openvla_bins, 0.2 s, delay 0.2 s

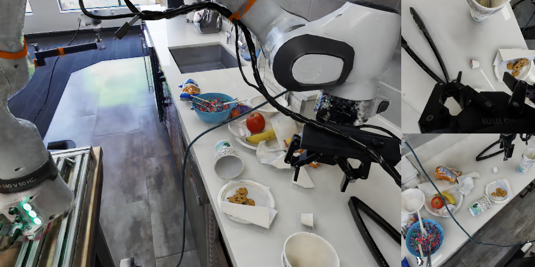R 250 108 557, 2 84 54, -93 -18 31, 89. Camera 564, -3 -82 -56

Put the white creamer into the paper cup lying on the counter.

128 133 131 128 129 128 255
